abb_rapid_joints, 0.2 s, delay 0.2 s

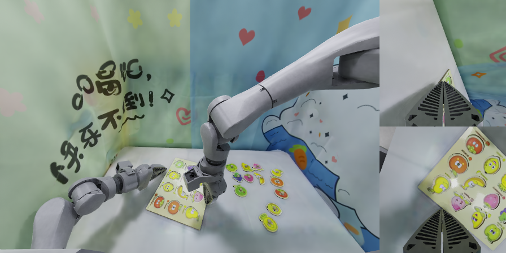R joints 37 -26 -120 -130 64 -61 20, 183 -47 35, 1 1 -100, 92 38 1, 0. L joints 90 7 -22 -118 -107 57 39, 348 153 35, 70 -52 -49, 31 -41 86, 0. Base. Camera -119 25 584, 84 0 -54, 0 -100 0
T_ROB_R: MoveAbsJ [37.3,-25.5,-120.4,-130.1,64.0,-60.6,20.2], vmax, fine, tool0;
T_ROB_R: g_MoveTo 0.0;
T_ROB_L: MoveAbsJ [89.7,6.6,-21.6,-117.9,-107.2,56.7,39.4], vmax, fine, tool0;
T_ROB_L: g_MoveTo 0.0;
Set_base [0.0,0.0,0.0];

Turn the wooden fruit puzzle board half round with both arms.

T_ROB_R: MoveAbsJ [40.6,-25.4,-124.8,-122.1,54.7,-52.3,30.5], vmax, fine, tool0;
T_ROB_L: MoveAbsJ [98.5,4.4,-25.4,-125.0,-110.5,57.1,39.7], vmax, fine, tool0;
Set_base [-0.2,-0.1,0.0];
